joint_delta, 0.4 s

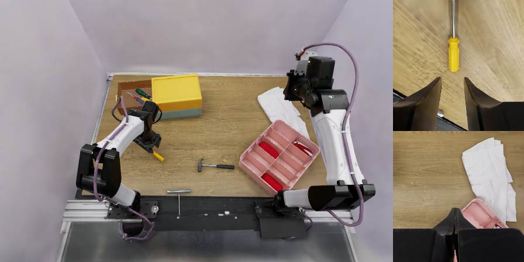R joints 2 78 93 -50 0 0, 368 -289 340, 81 3 -58, 4 -100 0, 0. L joints -14 88 60 -57 -9 -68, 251 235 85, 11 13 -98, 81 -59 1, 29. Camera -156 50 961, 49 -1 -87, 0 -100 1

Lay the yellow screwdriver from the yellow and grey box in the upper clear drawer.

L496511481530496500514
